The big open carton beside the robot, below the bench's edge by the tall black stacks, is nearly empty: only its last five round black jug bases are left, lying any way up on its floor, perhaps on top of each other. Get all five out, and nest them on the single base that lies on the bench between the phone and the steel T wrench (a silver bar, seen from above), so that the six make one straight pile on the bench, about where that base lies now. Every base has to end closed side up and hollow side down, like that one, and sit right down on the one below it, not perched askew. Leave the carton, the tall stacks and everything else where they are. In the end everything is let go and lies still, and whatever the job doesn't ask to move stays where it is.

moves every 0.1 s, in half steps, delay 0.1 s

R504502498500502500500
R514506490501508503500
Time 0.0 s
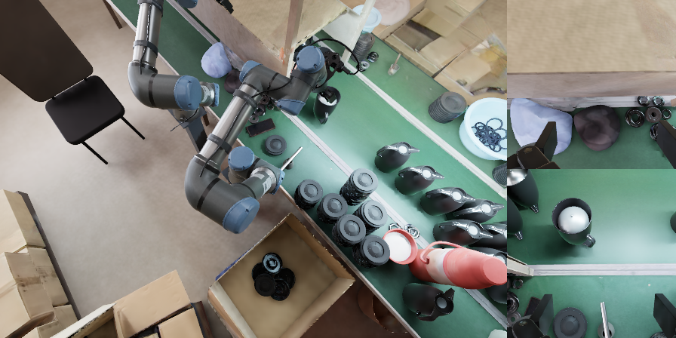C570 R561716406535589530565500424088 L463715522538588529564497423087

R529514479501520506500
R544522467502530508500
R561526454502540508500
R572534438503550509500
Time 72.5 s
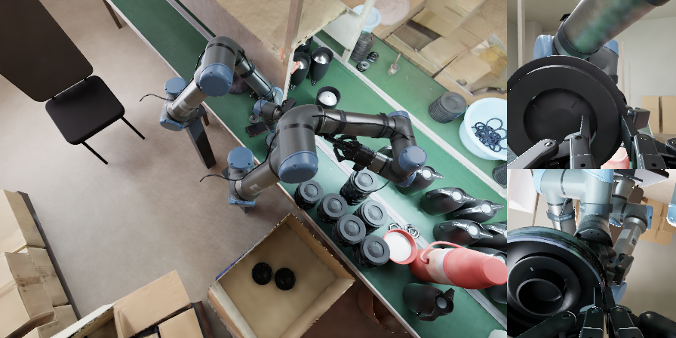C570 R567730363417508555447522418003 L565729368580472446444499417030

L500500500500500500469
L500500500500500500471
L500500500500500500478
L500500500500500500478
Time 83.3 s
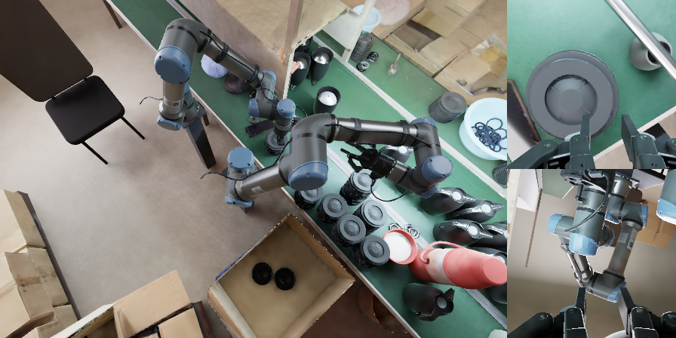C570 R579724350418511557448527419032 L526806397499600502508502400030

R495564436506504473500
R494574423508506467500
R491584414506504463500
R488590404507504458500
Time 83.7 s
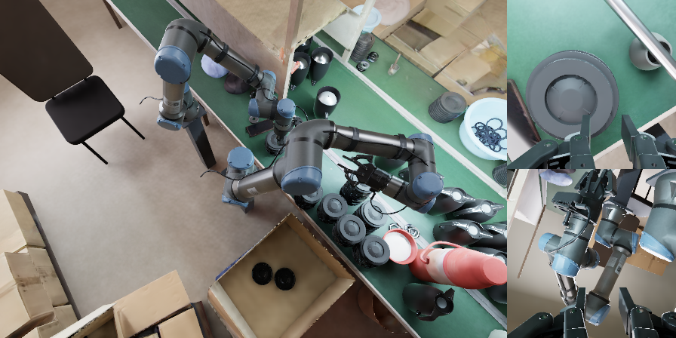C570 R578737337424524560452540422032 L526806397499600502508502400030

R485598395503504456500
R482604385503504453500
R478608380500504451500
R474608375498502450500
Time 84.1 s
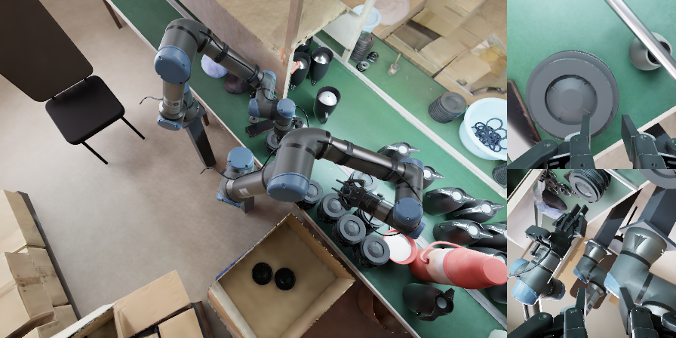C570 R575756317435543562464554424032 L526806397499600502508502400030

R469608369493502449500
R462606365491500450500
R457602361486500449500
R451598360482498451500
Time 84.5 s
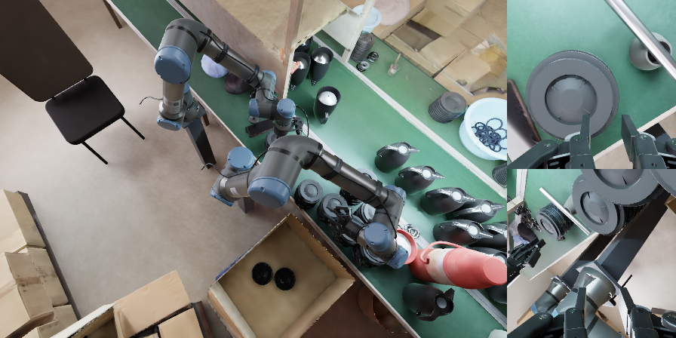C570 R569776292452565560481559421032 L526806397499600502508502400030

R444592359478498454500
R435586361475498459500
R428578365474498460500
R423568369471498465500
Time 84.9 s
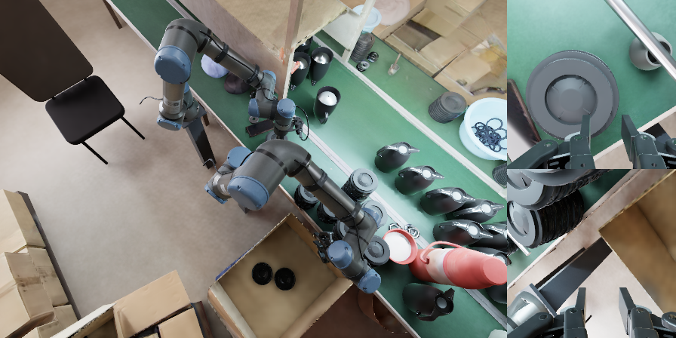C570 R558793267472583548497549413032 L526806397499600502508502400030

R416558375469498467500
R413548382468498473500
R409540392468498476500
R408532401469498481500
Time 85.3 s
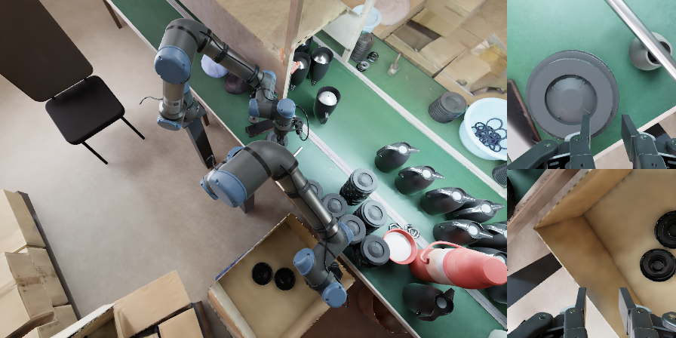C570 R542803245488595530506531405032 L526806397499600502508502400030

R407526412470498484500
R412518423470498487500
R419512435474500489500
R426508445476500493500
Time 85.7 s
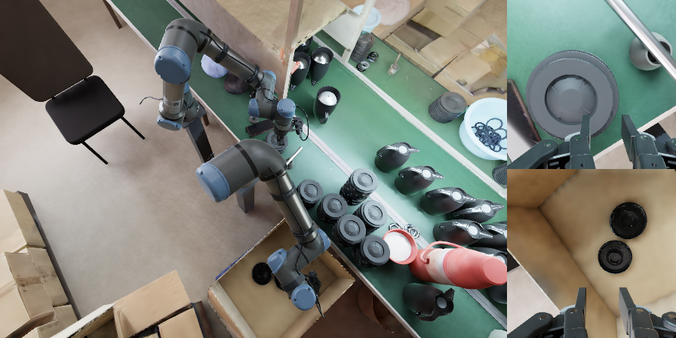C570 R526807230497599512509513401032 L526806397499600502508502400030

R434504455479500495500
R445502467483500496500
R461498476488500497500
R477498487494500498500
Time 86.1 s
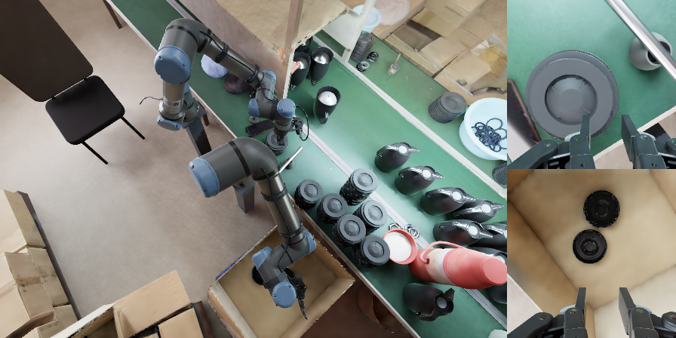C570 R516808224500600502509502400032 L526806397499600502508502400030

R490498493
R497498498
hold
hold
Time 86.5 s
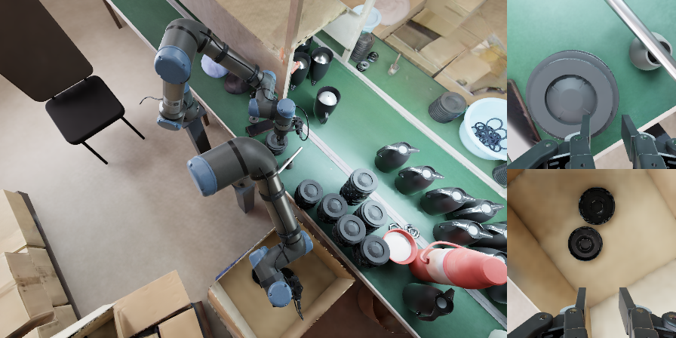C570 R514808223500600501509501400032 L526806397499600502508502400030

hold
R502508494
R507532483
R511572466500502500500
R513614453
R512652447502506501500
R508684450
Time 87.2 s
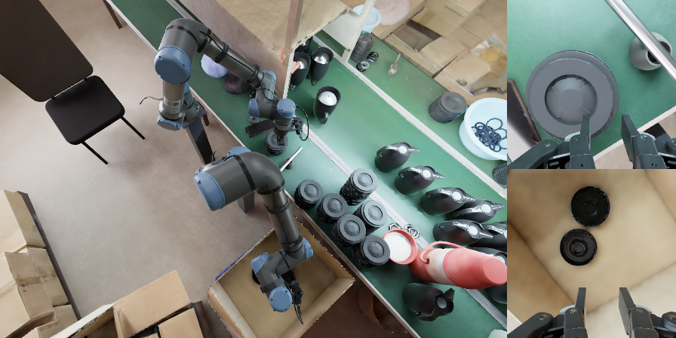C570 R516826215500600501508501400032 L526806397499600502508502400030

R499710458502506501500
R490728472502504501500
R482736488503506502500
R475734505504506501500
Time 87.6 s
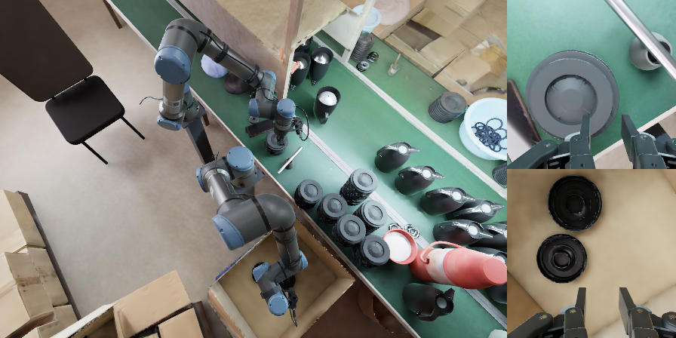C570 R516866209499600502505502400032 L526806397499600502508502400030

R468722522503506499500
R465700534
R466668539502504501500
R471628536
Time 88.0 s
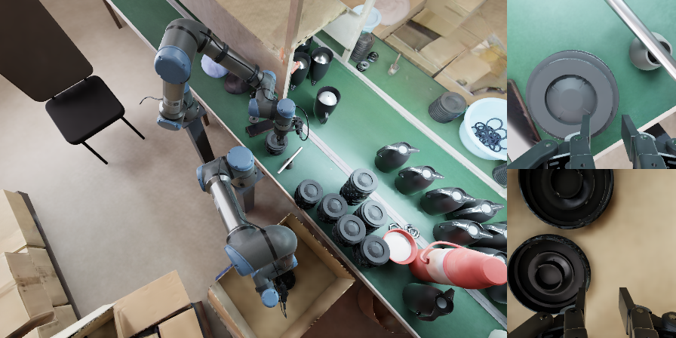C570 R510902214499600503502503400032 L526806397499600502508502400030

R480580525
R491536513
R498508503
hold
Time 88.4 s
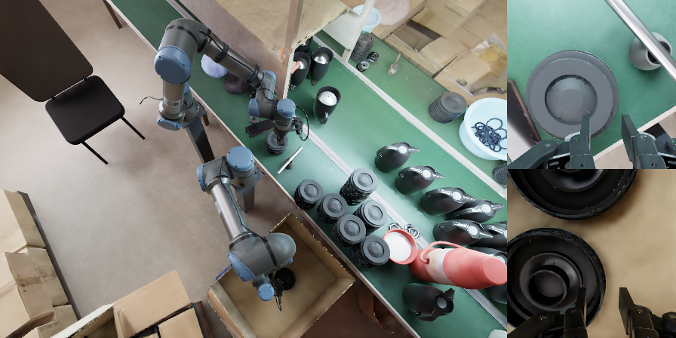C570 R507912217499600504501504400032 L526806397499600502508502400030

hold
hold
R499504502500500500487
R499506502500500500487
R499506502500500500487
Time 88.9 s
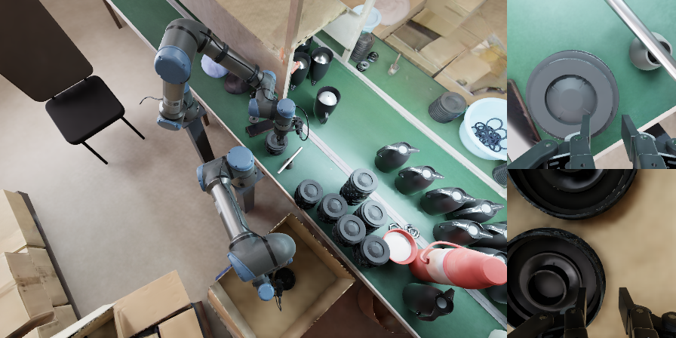C570 R507913217499600504501504400019 L526806397499600502508502400030

R500506500
R500506500
R500506500
R501504498
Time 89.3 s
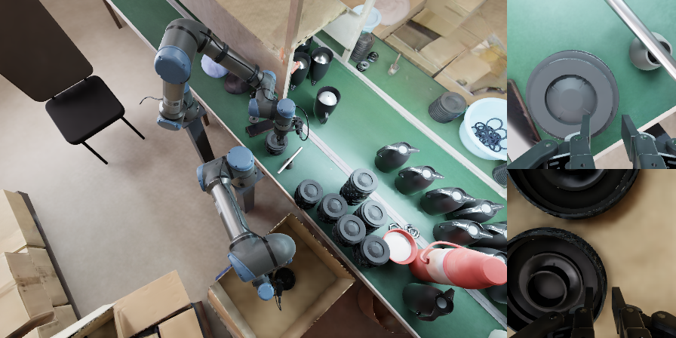C570 R507914218499600504501504400019 L526806397499600502508502400030

R499504497499500497500
R499506497
R500508500
R500508500
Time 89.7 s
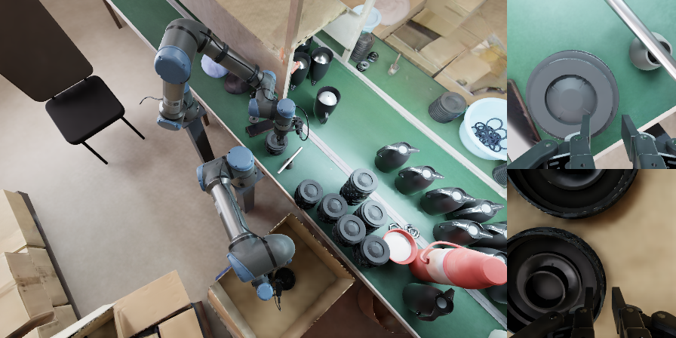C570 R507914217500600504501504400019 L526806397499600502508502400030

R500506500
R500506500
R500504500
R500504500
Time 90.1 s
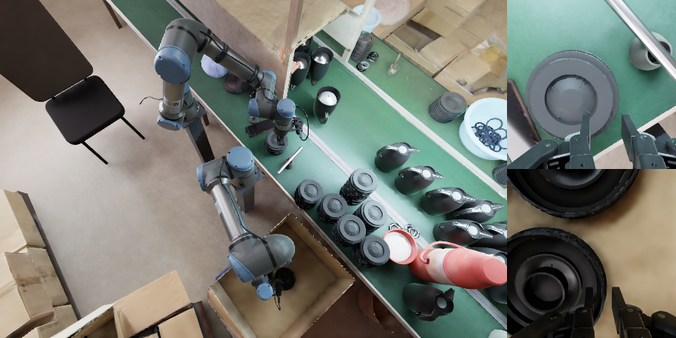C570 R507915217500600504501504400019 L526806397499600502508502400030

R501504498
R501506498
R501506498
R502506501
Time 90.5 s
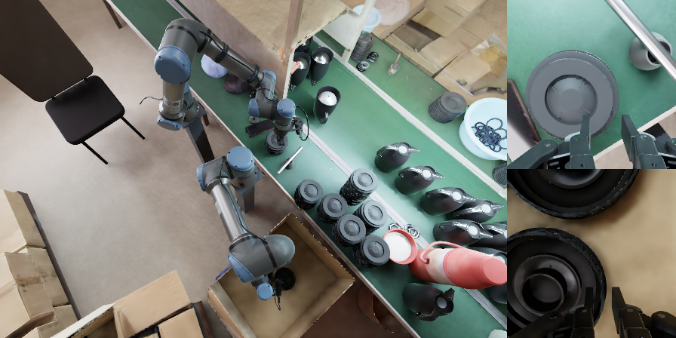C570 R507916217500600504501504400019 L526806397499600502508502400030

R502506501
R500508500
R501508498
R501506498
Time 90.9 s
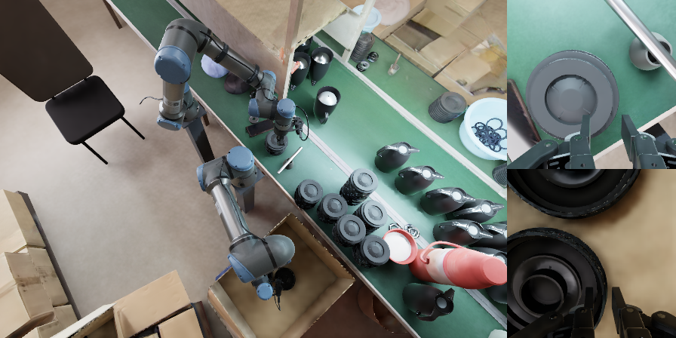C570 R507917217500600504501504400019 L526806397499600502508502400030

R500504500
R500504500
hold
hold
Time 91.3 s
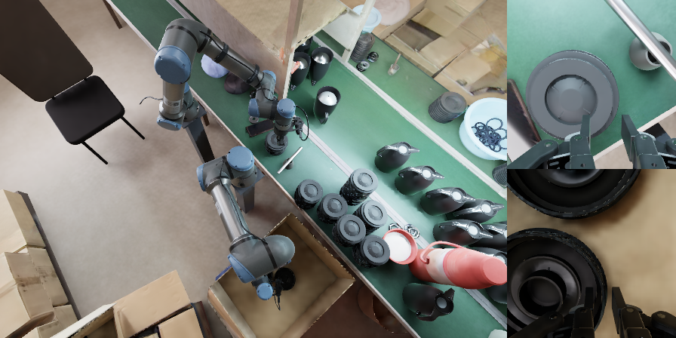C570 R507918217500600504501504400019 L526806397499600502508502400030

hold
hold
R500500500500500500482
R500500500500500500482
R500500500500500500483
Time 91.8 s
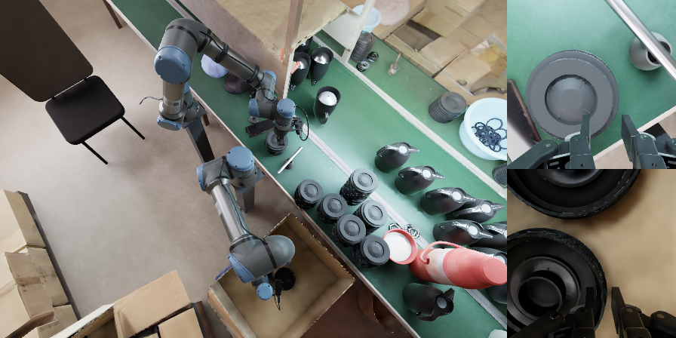C570 R507918217500600504501504400003 L526806397499600502508502400030

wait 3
R502488501
R502476501
R503448502
R505430503
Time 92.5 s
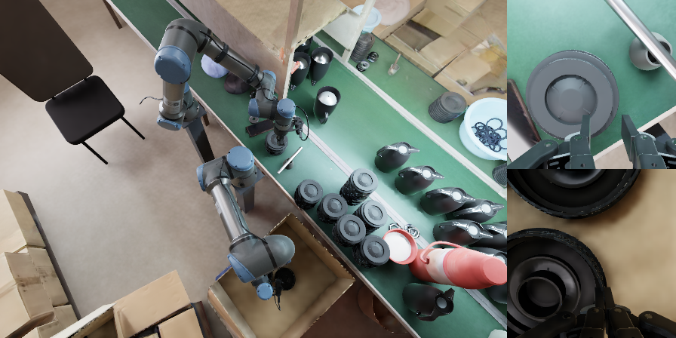C570 R507914217500600504501504400003 L526806397499600502508502400030

R509398508
R514378512
R519366518
R522368520
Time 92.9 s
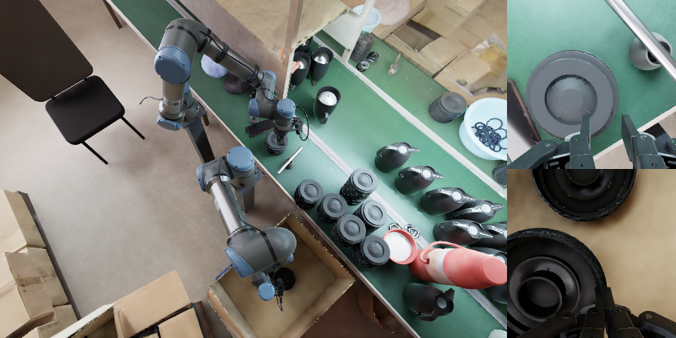C570 R509894220500600504501504400003 L526806397499600502508502400030

R525370527
R527368528
R529370535
R531372536
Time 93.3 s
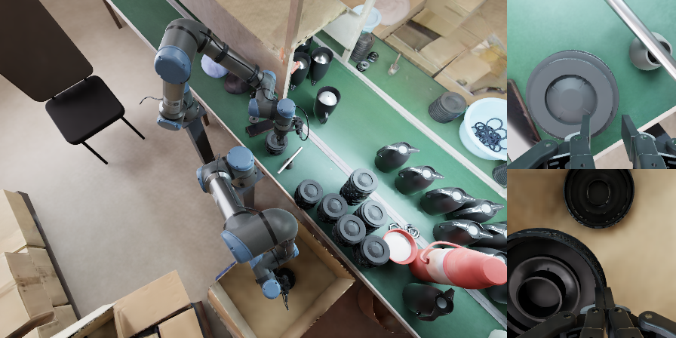C570 R513871225500600504501504400003 L526806397499600502508502400030

R534376543
R534378545
R534380553
R536382557500502500498
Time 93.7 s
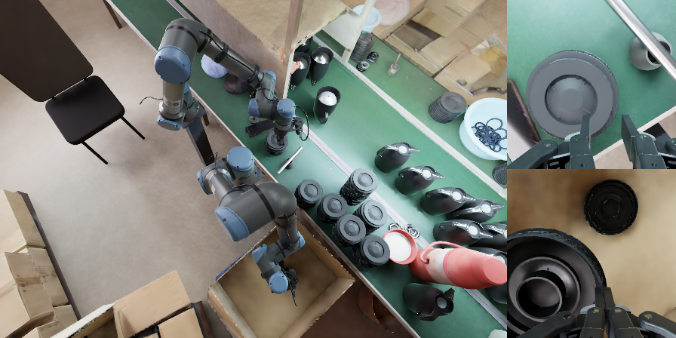C570 R519849233500600504501504400003 L526806397499600502508502400030

R538386565
R538390568
R537394577504500505498
R538398579506500512498
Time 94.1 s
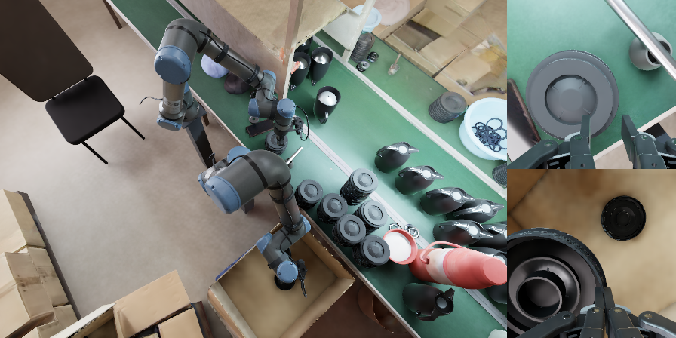C570 R526829245499600504500504400003 L526806397499600502508502400030

R532416573510500514498
R526430561510500514498
R516462533506500509498
R510480514
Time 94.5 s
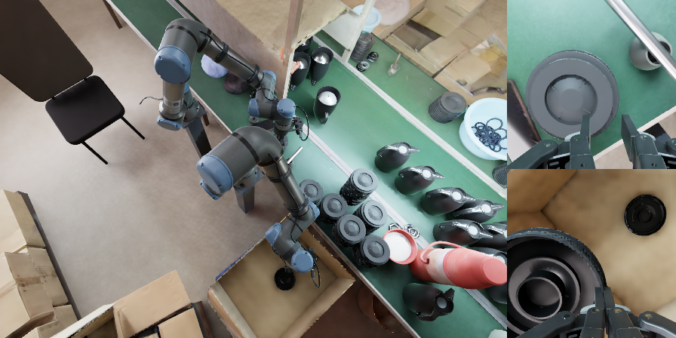C570 R531816256491599510499510401003 L526806397499600502508502400030

hold
hold
hold
R505486513501500503498 L505490496500502493500
R511474527504500505498 L512480494497504486500
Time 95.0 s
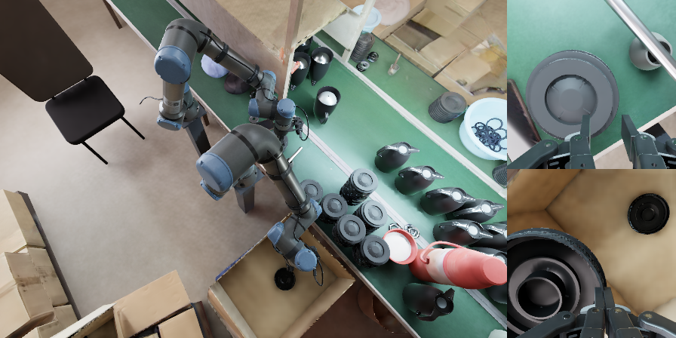C570 R531816257490599510499510401002 L527805396500600502508502400030

R519454547509500511498 L519466486494506477500
R522446556511502515498 L521458483490508472500
R529434571514500522498 L525448481491510464500
R531432579516500523498 L526442479490512462500
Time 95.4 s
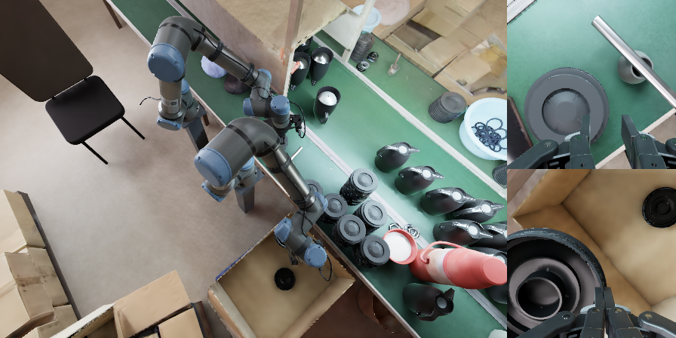C570 R535807266481597517497517401002 L531798394517598497503496400030

R533428586519500525498 L527438478489512459500
R532430588521502526498 L529438476489512459500
R532430588521500529498 L529438476489512459500
R532432588521500529498 L529440476489512459500
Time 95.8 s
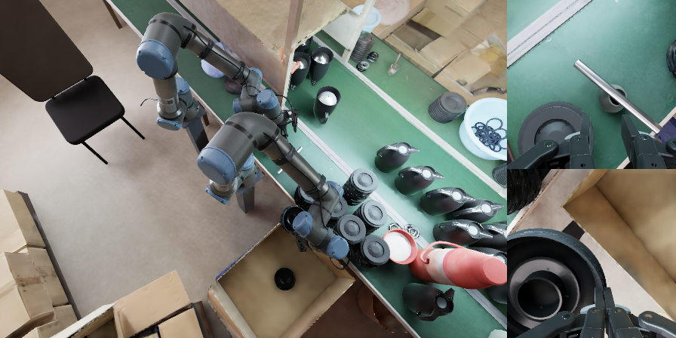C570 R541794282465589529493528404002 L536787390542590489494490401030

R531434589521500529498 L527440478488512458500
R531434589521500529498 L529440479489512459500
R531434592520500531498 L529438479488512460500
R531436592520500531498 L527438478488512460500
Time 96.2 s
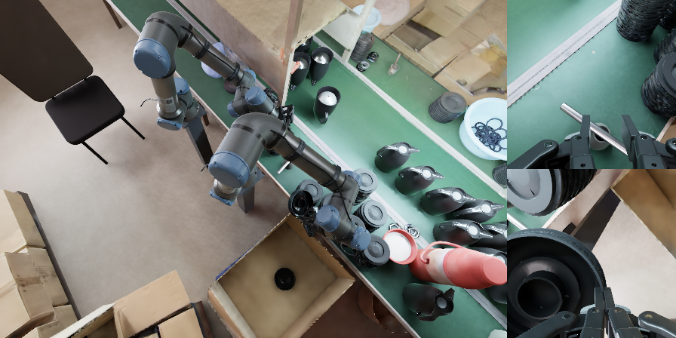C570 R546782298449577540487539409002 L542775386563575479483486402030

R531436592520500531498 L527440478488512460500
R530436591521498529498 L527442478489512459500
R531436592521498529498 L527442478489512459500
R531438592521500529498 L527442478489512459500
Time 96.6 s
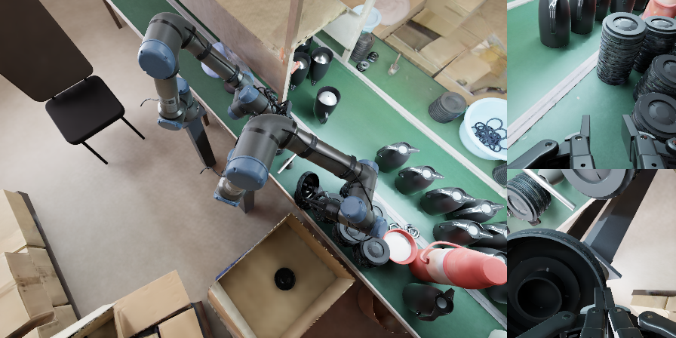C570 R552770315436560548480547414002 L547763382578554469472485405030

R531436592520500528498 L527440478488512460500
R531438592520500528498 L527440478488510460500
R531436592519500525498 L529440479489510459500
R534438591517500524498 L529440479489512459500
